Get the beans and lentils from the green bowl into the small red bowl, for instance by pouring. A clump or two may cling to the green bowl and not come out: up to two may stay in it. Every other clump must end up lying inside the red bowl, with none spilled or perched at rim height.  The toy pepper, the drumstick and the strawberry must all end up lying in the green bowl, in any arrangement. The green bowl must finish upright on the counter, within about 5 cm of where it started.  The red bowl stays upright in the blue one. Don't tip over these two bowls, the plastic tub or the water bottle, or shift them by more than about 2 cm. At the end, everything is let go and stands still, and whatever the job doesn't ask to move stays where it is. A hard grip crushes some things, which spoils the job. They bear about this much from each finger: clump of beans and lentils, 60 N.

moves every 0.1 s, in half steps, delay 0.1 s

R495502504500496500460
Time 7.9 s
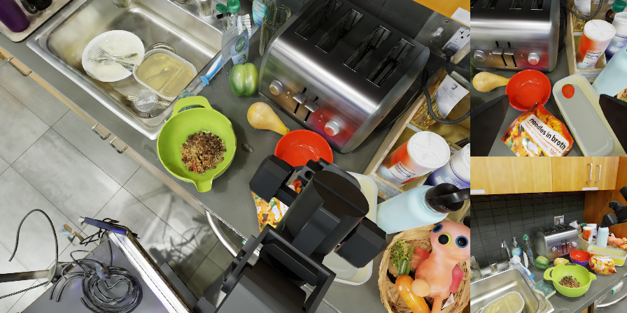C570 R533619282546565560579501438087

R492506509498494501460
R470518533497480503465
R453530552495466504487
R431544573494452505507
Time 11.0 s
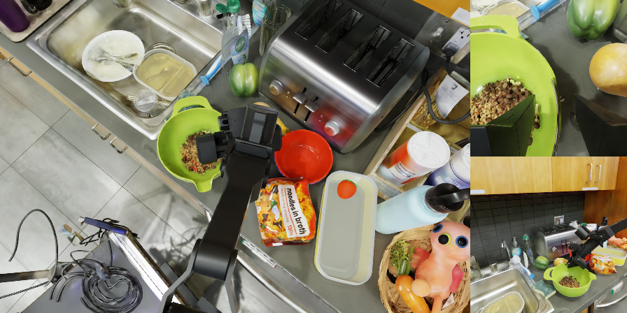C570 R494668329479572566597510520036

hold
R500500500500500500464
R499502498500500500464
R499500498500500500479
hold
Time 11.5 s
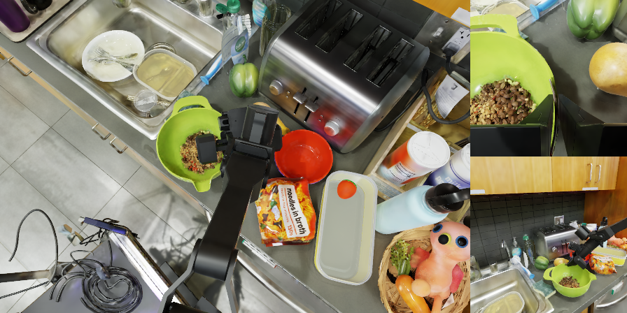C570 R494668328479572566597510520003

hold
hold
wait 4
R500492500
R500484503
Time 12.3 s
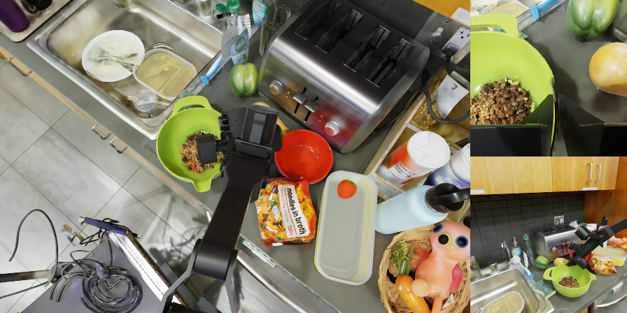C570 R494668328479572566597510520003

R501462504500498497498
R499440506502496496498
R518408500509498482498
R535390495516500469498
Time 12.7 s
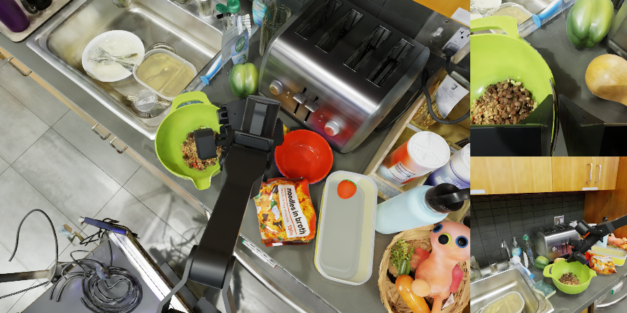C570 R495660329480573565597507522003

R558390488518502456498
R571400485520504449498
R576412481519506448498
R579416479518508446498
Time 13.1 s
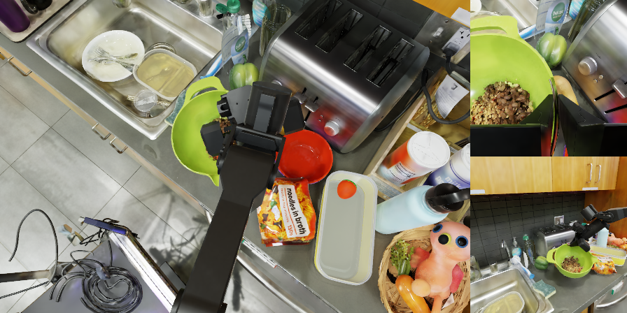C570 R506640327502567574595475520003

R579418479515510446498
R579424479512512446498
R582424476509516445498
R582426476508518447498
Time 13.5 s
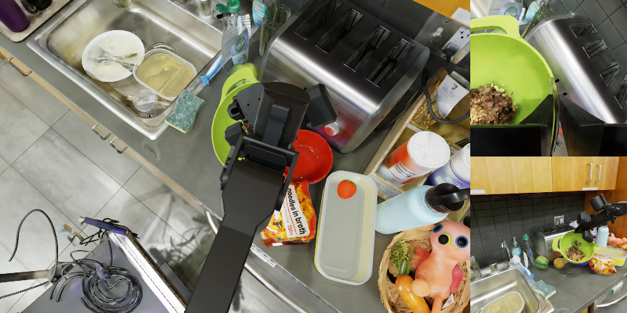C570 R522625323529555579580441512003

R583424475503520448498
R585424477503522448498
R586424475501524448498
R587428477498528450498
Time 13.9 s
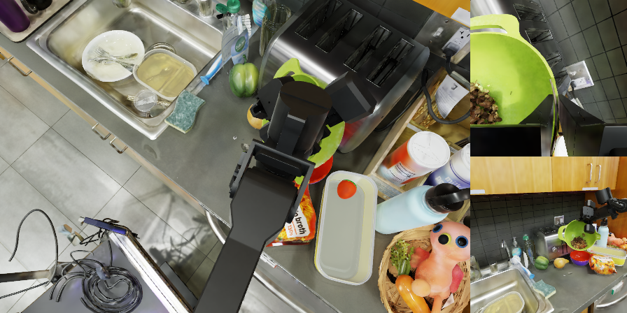C570 R539611319555537574554416502003

R583436481497528456498
R580442483496528461498
R554462489500520474498
R532476494500512484498
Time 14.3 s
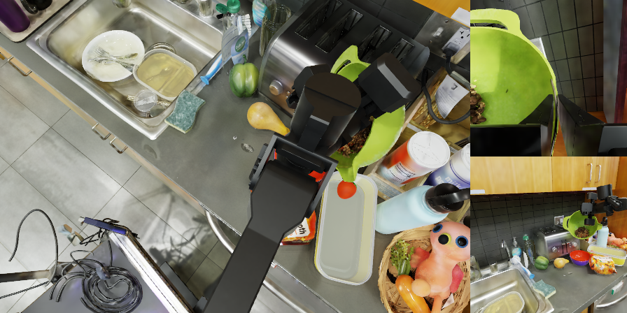C570 R556600316576520562527404497003

R510492500501504494498
R503494500
R502496499
R502494499
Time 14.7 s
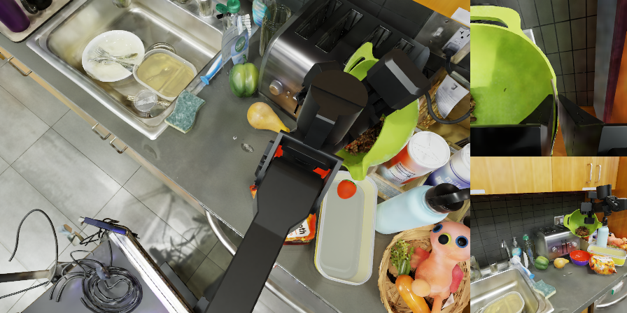C570 R558599315579517559523403497003

R500494500
hold
hold
hold
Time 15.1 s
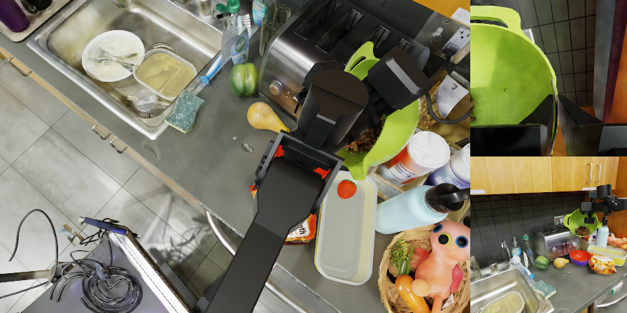C570 R558598315579516559522403497003

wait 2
R491500502499496496498
R485500504498494491498
R474504506497488484498
R464504509498484476498
R462508508498484476498
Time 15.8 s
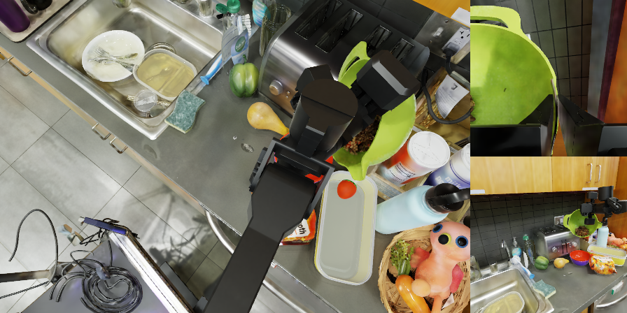C570 R555599316576511564515401499003

R465510505498488478498
R467510501499492480498
R469514500499492480498
R469516500502494480498
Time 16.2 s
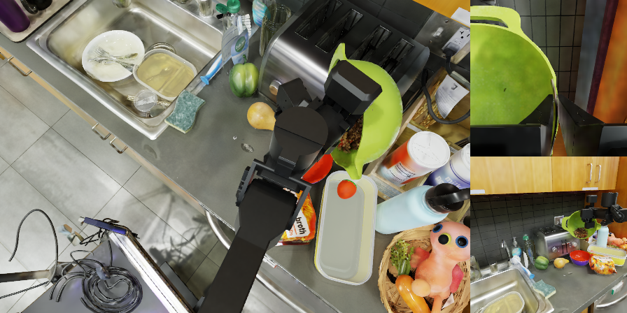C570 R548600317571500570500400500003

R469516500502494480498
R467518498500496482498
R466520497500496482498
R467518498502496480498
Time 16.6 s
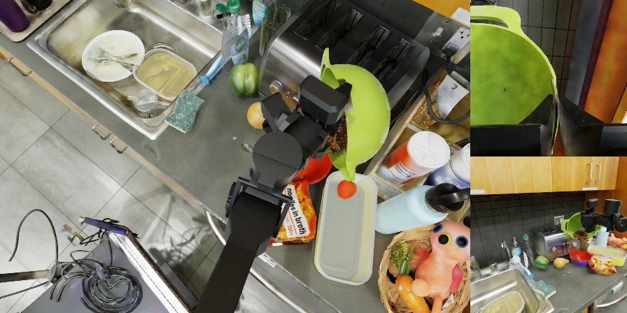C570 R541604317567490573486401499003

R467520498502496480498
R468522496502496480498
R468526496502498480498
R468522496501498479498
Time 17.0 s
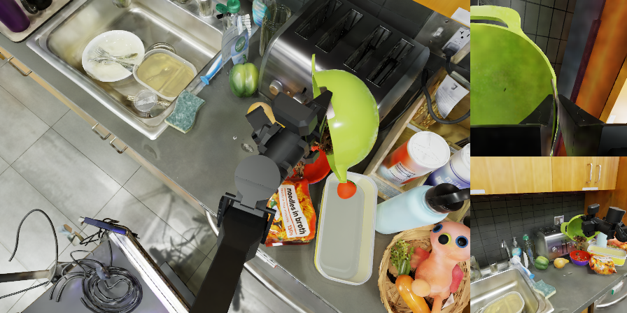C570 R535607316563479575473404496003

R467522498501498479498
R471524496502500480498
R468526496502500480498
R475518498500500484498
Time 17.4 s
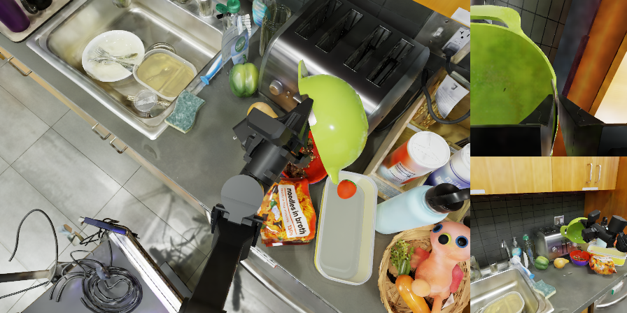C570 R528611316558469575459409494003

R483514498500500487498
R493506498501502494498
R497504500
hold
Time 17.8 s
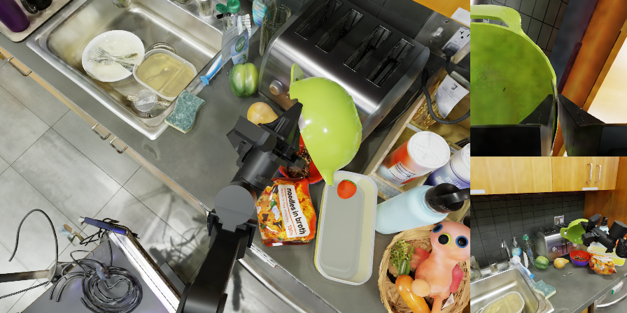C570 R525613315556465575453412494003

hold
hold
hold
R510494502498498507498
R524486504497498515498
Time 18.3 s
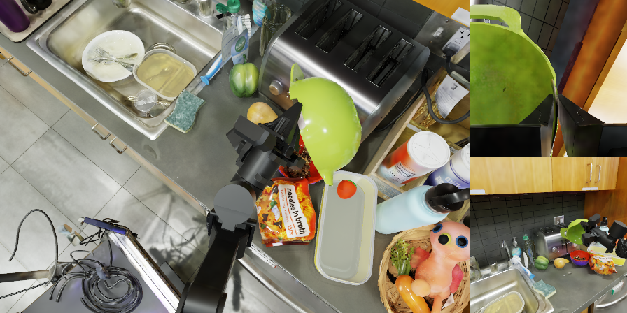C570 R526613316557466575453412494003

R555464506497500537498
R580448509495502554498
R561456504493498560498
R528476500492492559498
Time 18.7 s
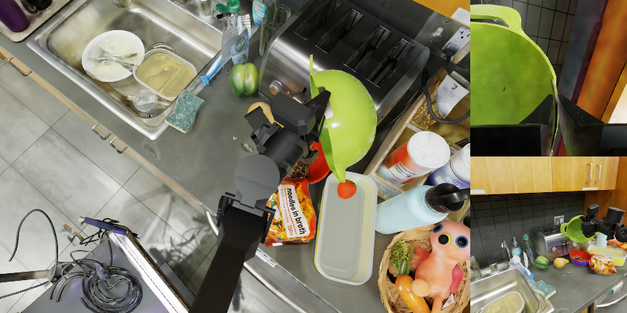C570 R537606317564485575480402498003

R480502498493482560498
R455524499494478562498
R444546508496478564498
R445556515496478564498
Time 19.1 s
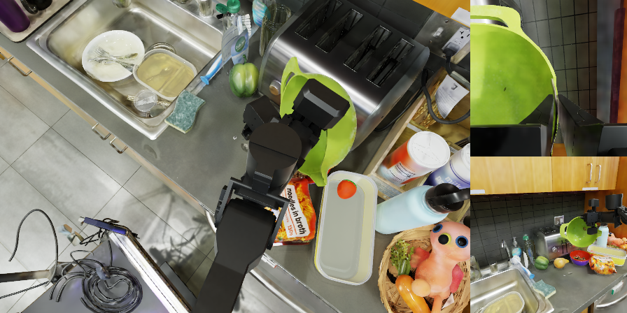C570 R533608317556515582522403503003

R443564519494482565498
R440566521494484565498
R437572521490488566498
R436572520488490567498
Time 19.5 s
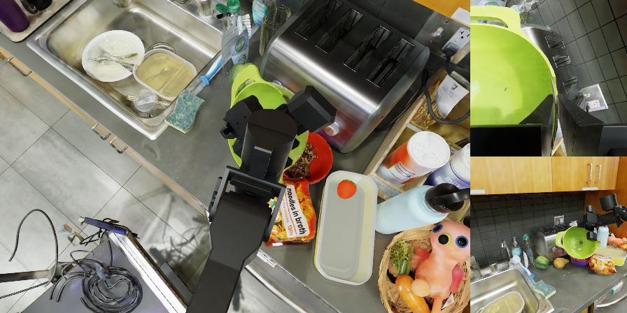C570 R521621320534540585562422511003

R434574518484494565498
R434578518483496564498
R436582517480498563498
R434584518478500565498
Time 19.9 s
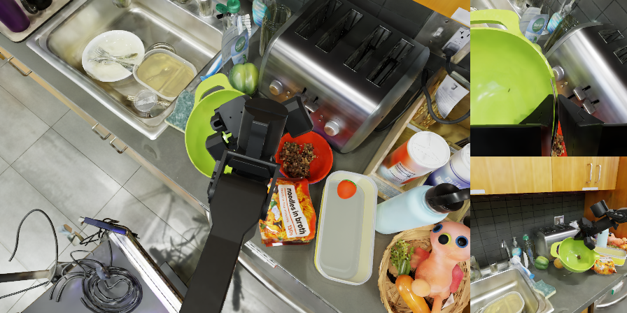C570 R508636323510559580589459519003

R437592518474504563498
R437598518473506561498
R453600513476506546498
R468598508483504532498
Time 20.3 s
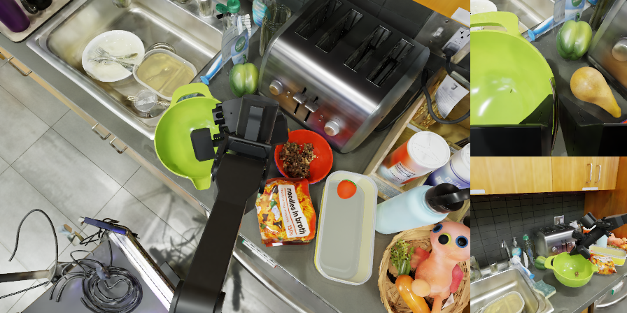C570 R495654326485571569598502519003

R484572503492502515498
R494544502497500505498
R498524501
R500520500
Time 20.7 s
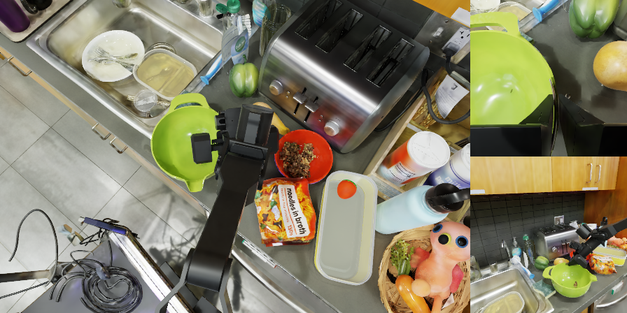C570 R492666327479573565598513517003

R499514498
R500504500
R499504498
hold
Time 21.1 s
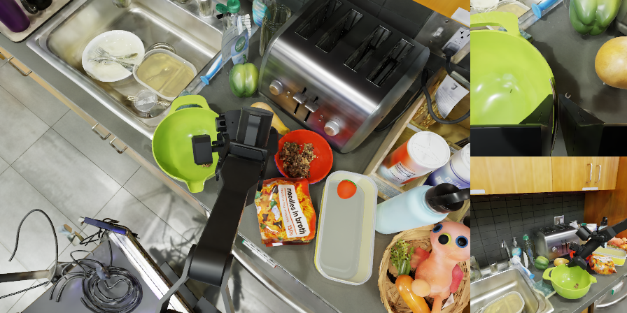C570 R492668327479573565598513517003

hold
hold
R499500498500500500540
R499500498500500500540
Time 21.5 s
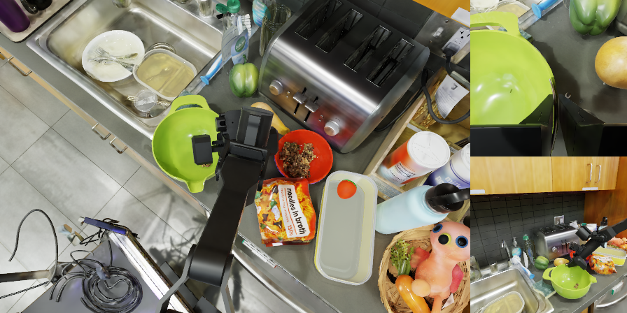C570 R492668327479573565598513517006

R500500500500502500540
R500500500500500500540
R503492497500502500535
R503484495498502501524
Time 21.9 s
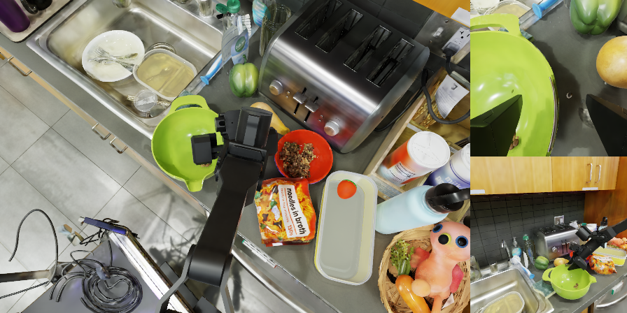C570 R492668327479573565598514516072

R509466492492524515500
R516450494487546529500
R523462502485568541500
R528480508483578545500
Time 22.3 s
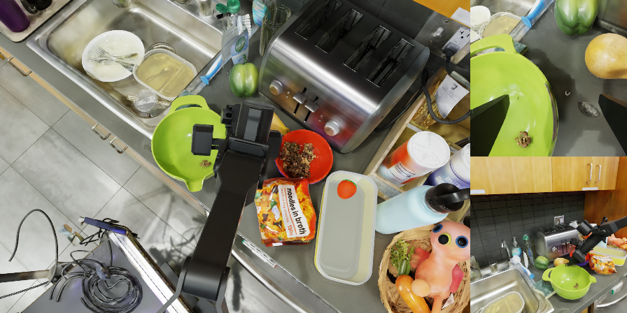C570 R494661326484574565596526494086

R533494512484584547500
R534498513487586547500
R534504516493586548500
R532504517496586548500
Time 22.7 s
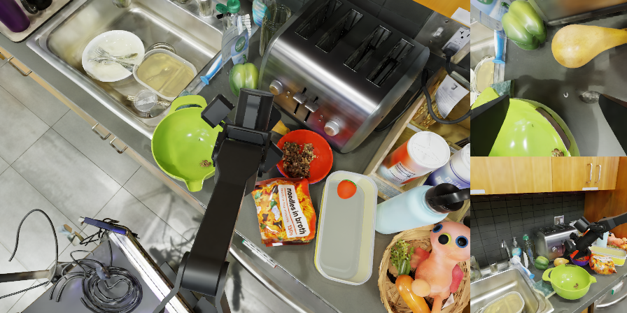C570 R501659329498578563564549441086

R534508519499586545500
R535510520502586543500
R533520524505582540500
R534528529508576538500
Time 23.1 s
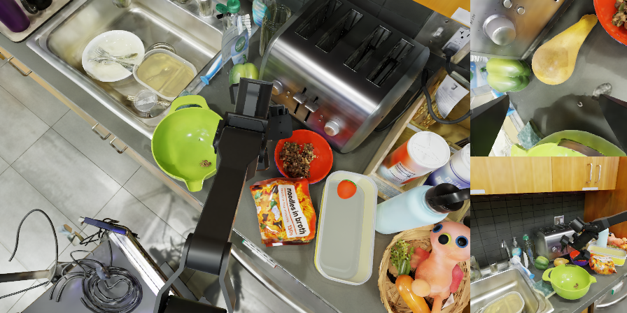C570 R507661333512580559503559419086

R522528523505546522500
R513522518504518507500
R505512509
R503504503
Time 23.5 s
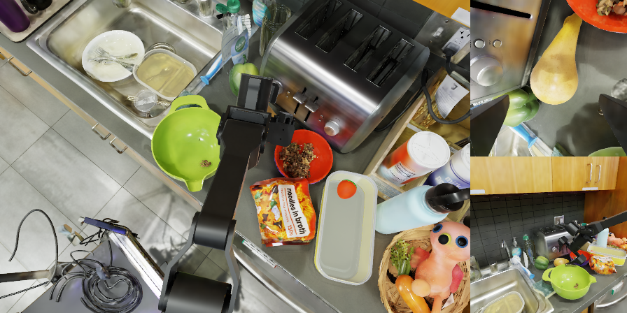C570 R511666337518580557474560424086

hold
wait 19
R500506503497500500493
R499512508496500501493
R506532523494502502500
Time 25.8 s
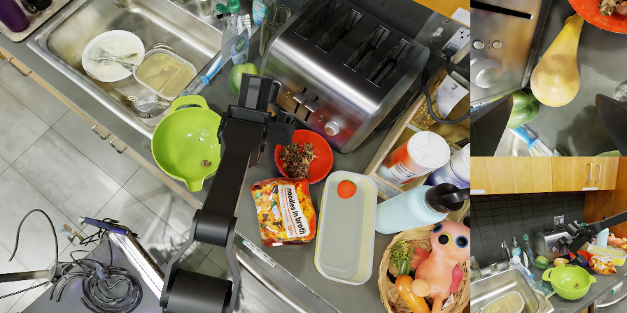C570 R511667338519581556474559424078

R509554536494500502500
R511552535
R512542527
R506524516
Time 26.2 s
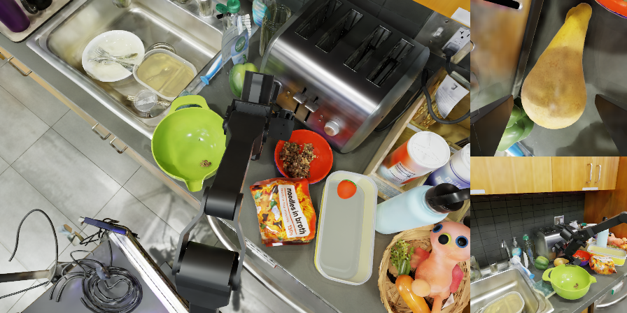C570 R513676343518583553473556422078

R504514507
R503504503
R501500502
hold
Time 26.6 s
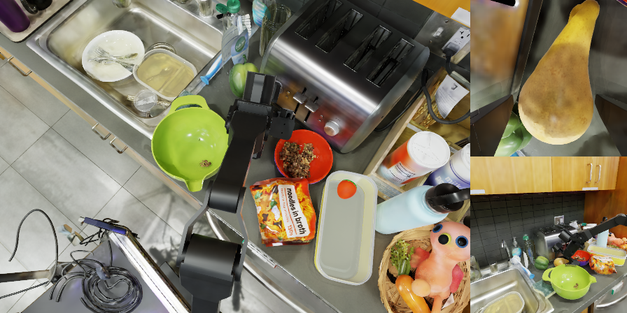C570 R514678345518583553473556422078

hold
hold
R500502500500502500460
R502502499500502500460
R500500500500500500460
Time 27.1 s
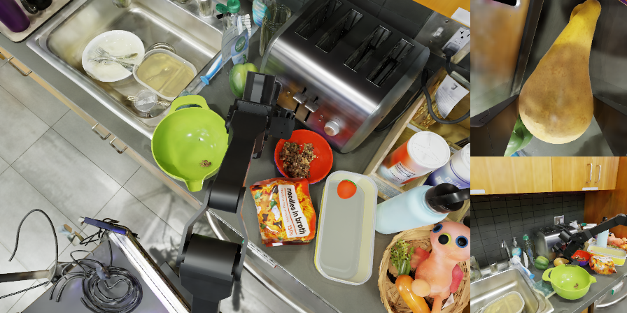C570 R514678345518582553473557422063

R499502498500500500460
R500500500500500500460
R500500500500500500460
hold
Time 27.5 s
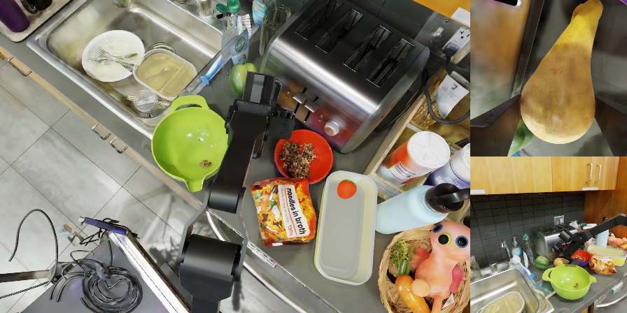C570 R514678345519582554473557422060

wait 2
R497494497
R496488495500498500490
R488464495496486498490
R480436498493476495490
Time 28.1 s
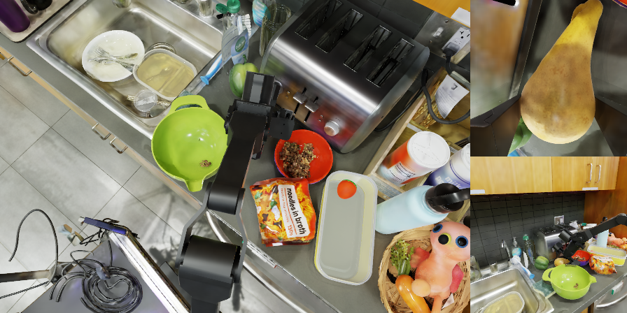C570 R513677344518583553474556421060

R464408509488460492490
R450396518484448490490
R430406501481460495490
R417428475480478501490
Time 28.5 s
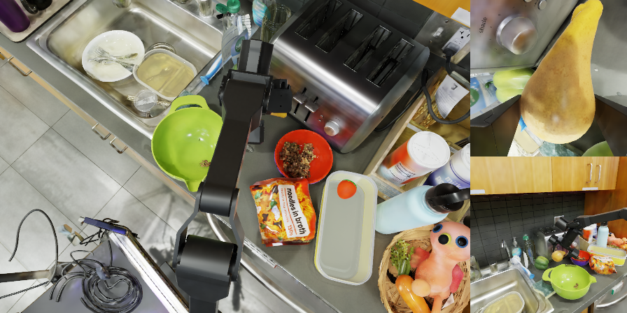C570 R505659346507587549500549413060

R399454459476490502490
R389470457472490500490
R384496454472490497490
R385520452473490496490
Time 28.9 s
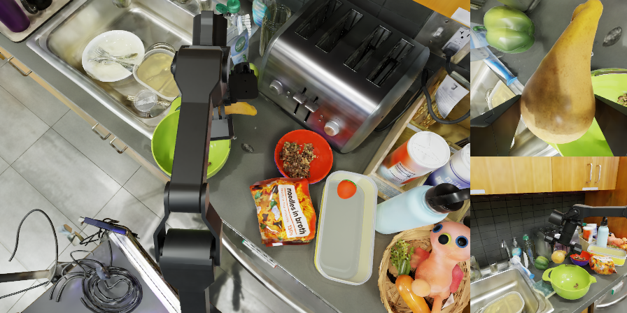C570 R484650339502594533509532406060

R411546459479494497490
R434564464483496496490
R465580474486500496490
R484588484489502496490
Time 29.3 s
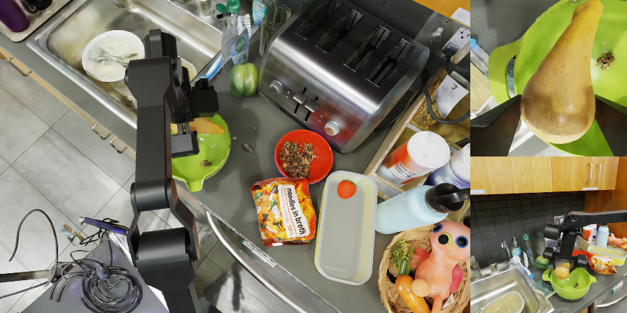C570 R467661330504598518514518403060

R498568494
R500546500
R501524502
R500514503
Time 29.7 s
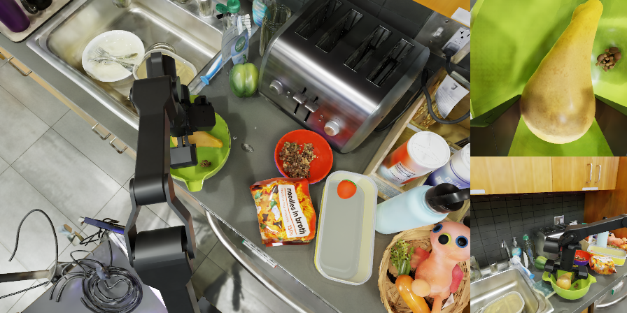C570 R466673328505599514513514402060

R500506500
hold
hold
hold
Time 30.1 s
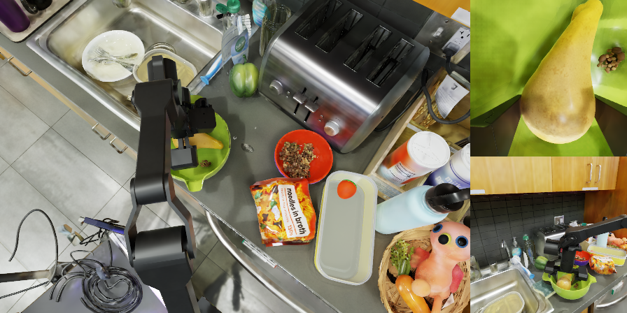C570 R466674328505599514513514402060

hold
R501498502500500500526
R500498503500500500526
R500498503500500500525
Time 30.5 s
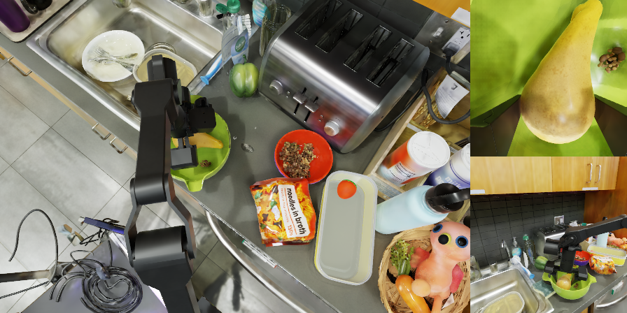C570 R466674329505599515513514402071

hold
R500494497
R500488497
R510460502506492498500
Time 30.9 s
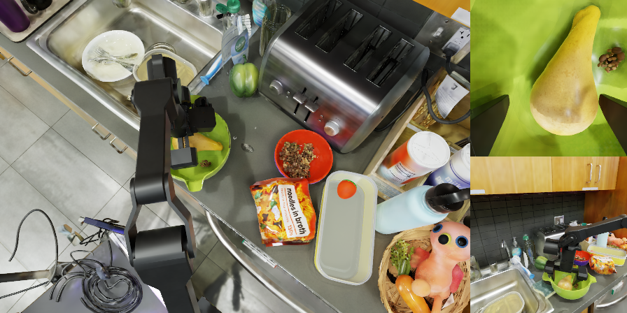C570 R466673328505599514513514402086

R518436506509484495500
R544424528518464485500
R562426550524448475500
R579444570527440464500
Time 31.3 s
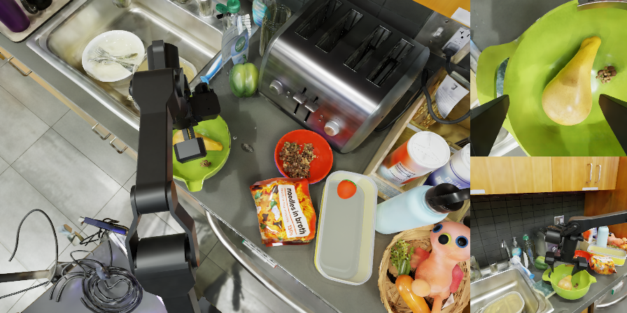C570 R472662332507597524531521407086

R582460580529438460500
R582496583528442456500
R580524584527446454500
R567546572521462462500
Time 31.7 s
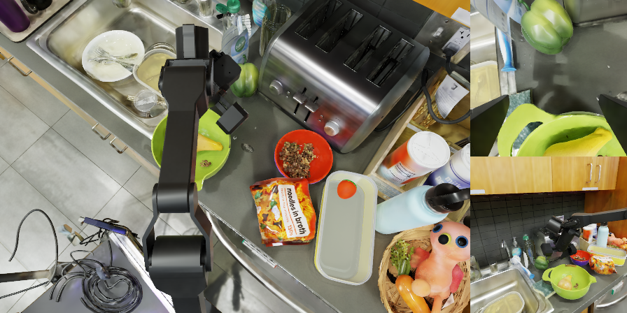C570 R488657348516586548572523434086

R552548563516474469500
R529536538507488484500
R512524521503496495500
R502508509
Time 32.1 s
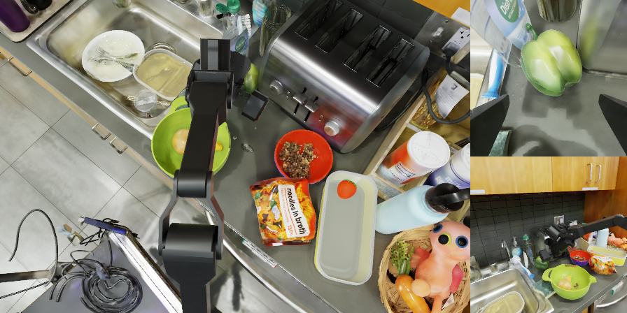C570 R497666358521578559585515449086

R501502504
hold
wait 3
R503506503497500500500
R504514507
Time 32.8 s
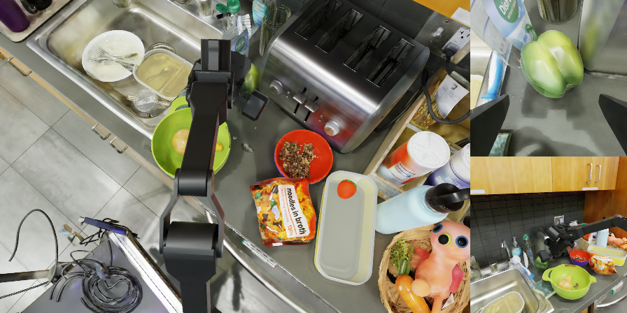C570 R497666359521578559585515449086

R509536524496498498500
R514554535
R514552535
R513542528497502500500
